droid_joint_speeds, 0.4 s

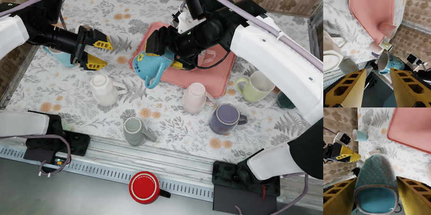R joints 39 88 80 -50 -29 40, 233 6 230, 3 68 -74, 19 -73 -66, 71. L joints -2 70 53 -55 56 -48, 233 167 199, 18 -83 -53, 54 -37 76, 46. Camera -119 -67 701, 40 8 -91, 20 -98 0

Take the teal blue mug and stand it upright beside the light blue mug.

[-0.25, -0.29, -0.50, 0.61, -0.53, 0.58, 0.67, -0.31, -0.58, -0.73, 1.56, 0.18, -1.24, 0.50]
